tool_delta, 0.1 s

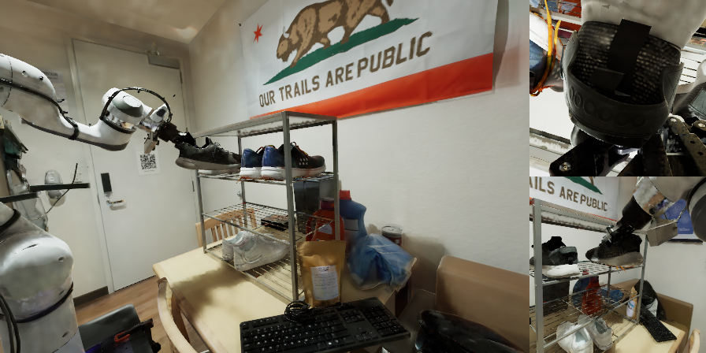R -276 -17 891, 70 59 40, -64 27 72, 8. Camera 527, -1 12 99, 100 7 0

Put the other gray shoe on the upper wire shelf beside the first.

R474502542496492490492
